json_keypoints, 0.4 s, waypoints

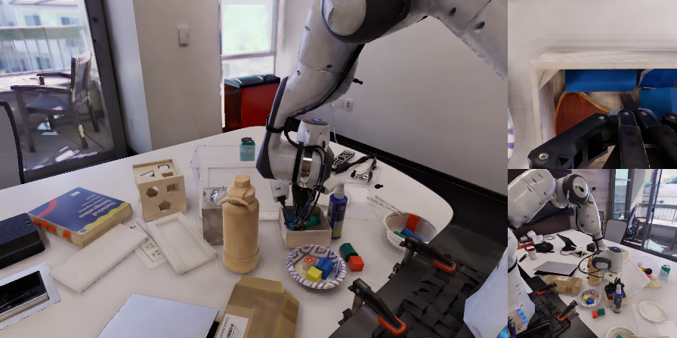R 527 -120 24, 7 1 -100, 80 -60 5, 0. Camera 35 516 639, 65 -60 -47, -67 -75 2
{"arm": {"points": [519.0, -120.8, 144.2, 519.1, -114.0, 24.0, 535.1, -126.1, 25.0]}}

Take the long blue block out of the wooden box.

{"arm": {"points": [502.6, -133.4, 150.2, 504.9, -130.6, 29.9, 519.0, -144.8, 31.5]}}
